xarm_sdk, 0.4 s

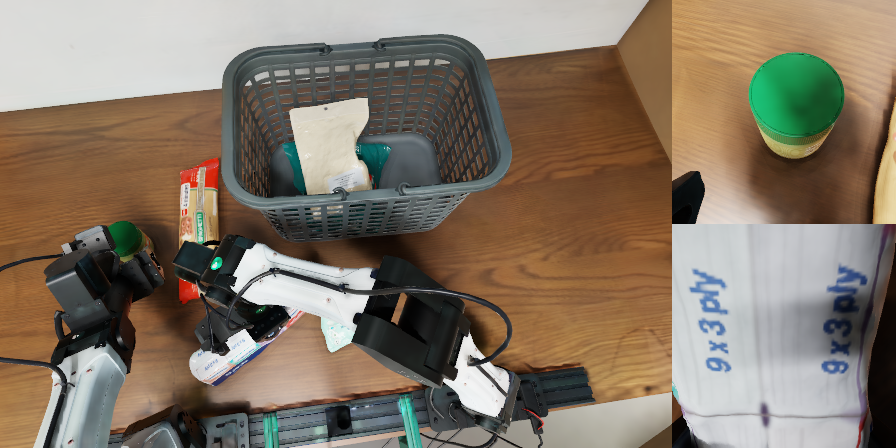R 180 114 60, -12 4 -99, 84 54 -8, 59. L 301 345 108, 72 22 -66, 30 -96 0, 97. Camera 21 -1 830, 39 -5 -92, -13 -99 0
right.set_servo_cartesian([180.0, 114.4, 60.3, -175.6, -5.7, 122.2])
right.set_gripper_position(459)
left.set_servo_cartesian([301.2, 345.3, 107.9, -180.0, -48.6, 17.2])
left.set_gripper_position(751)

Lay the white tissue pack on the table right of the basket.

right.set_servo_cartesian([188.7, 124.2, 100.7, -179.4, -7.3, 123.1])
right.set_gripper_position(147)
left.set_servo_cartesian([301.4, 345.1, 107.6, -180.0, -48.5, 17.2])
left.set_gripper_position(761)
